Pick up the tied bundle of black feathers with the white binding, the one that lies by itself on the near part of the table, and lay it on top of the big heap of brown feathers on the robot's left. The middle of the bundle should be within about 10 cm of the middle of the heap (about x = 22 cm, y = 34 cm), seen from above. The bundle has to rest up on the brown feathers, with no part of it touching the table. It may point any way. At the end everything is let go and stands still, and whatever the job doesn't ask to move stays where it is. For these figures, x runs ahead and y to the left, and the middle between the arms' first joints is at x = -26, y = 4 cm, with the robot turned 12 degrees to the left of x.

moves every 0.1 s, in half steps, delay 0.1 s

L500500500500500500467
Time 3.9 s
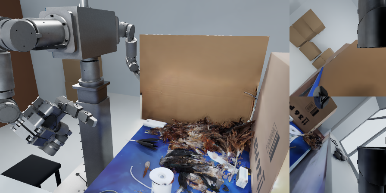C520 R451577381588534467535501594162e382575406 L543586595587539470537408486168e482576620

R503498503 L500498500499498498467
L500498500499498498492
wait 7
L496506506503500501500e498500505
L483518523510498505500e481500518
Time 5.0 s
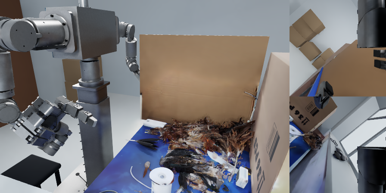C520 R451577381588534467535501594162e382575406 L543587595587539471536408486135e480576622

L466534542518496508500e462498535
L449546559526496507500e447494552
L433550574534498511500e435486562
L422550582539500513500e427478567
L412544586541504513500e424466573
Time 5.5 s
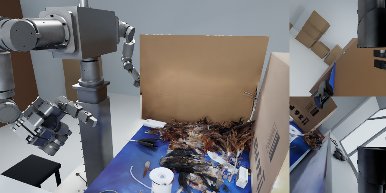C520 R451577381588534467535501594162e382575406 L528598612584552486545418463135e467573634

L407534583542508515500e424454573
L408524579539512513500e429446569
L410516569536516512500e441440564
L417508558533516514500e450440555
L428502548526516514500e460442547
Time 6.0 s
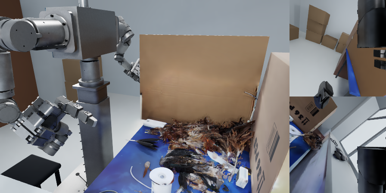C520 R451577381588534467535501594162e382575406 L504604632576565498547442433135e451560651

L441500537521516511500e474448539
L456498525514514508500e484462527
L475498513508508504500e493478515
L491500505e496492506
hold
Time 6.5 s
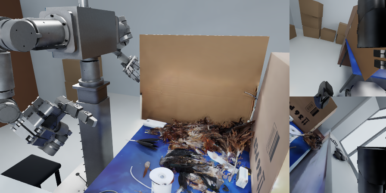C520 R451577381588534467535501594162e382575406 L495604638572569498542454422135e445551658

hold
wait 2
L493508492499500503500e494502496
L474530469496498508500e479510482
L451556435496498512500e460520461
L435572398493498515500e447528443
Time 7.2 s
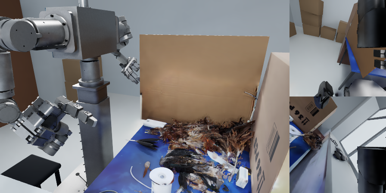C520 R451577381588534467535501594162e382575406 L489611631569573498546455423135e440553652

L427576360488500515500e440532424
L431568325484502510500e442532406
L446548296482504504500e446530394
L467522282482506498500e454524387
L491496284482504492500e464518385
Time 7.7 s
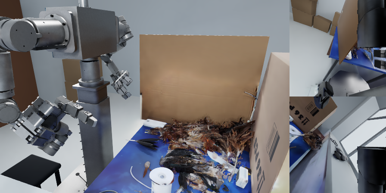C520 R451577381588534467535501594162e382575406 L472627583562577486547449428135e427560629

L512474300484502487500e475510392
L524460333487500483500e484504406
L527460377490498484500e493500428
L521472428495500491500e497500458
L508488476e501500485
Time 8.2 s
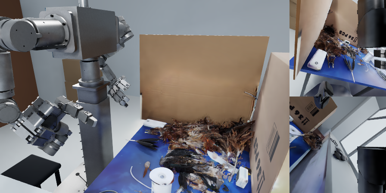C520 R451577381588534467535501594162e382575406 L477619543571567478539437433135e422562608

L501498497
hold
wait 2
L502506495e502502495
L512520481505496502500e506504487
L521538465510494505500e508506476
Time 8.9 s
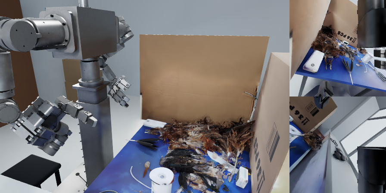C520 R451577381588534467535501594162e382575406 L478621542571568481540439432135e423563604

L527550447513494506500e517510466
L535556432515492507500e521512458
L535558421519494506500e524510451
L536554412520496503500e529510445
L538546407520496501500e531506444
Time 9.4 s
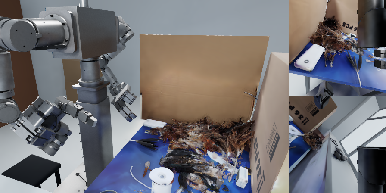C520 R451577381588534467535501594162e382575406 L487637523568574497547454425135e428565594

L538536407521498499500e533504445
L537522410519500495500e532500448
L537508416519500493500e529498451
L534500426516500492500e527496458
L530492438512502491500e524496466
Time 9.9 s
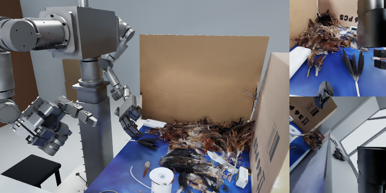C520 R451577381588534467535501594162e382575406 L497644501571569512546467418135e436566581

L522490456510502492500e518496474
L514492476504500494500e509496484
L505496490e504498494
hold
hold
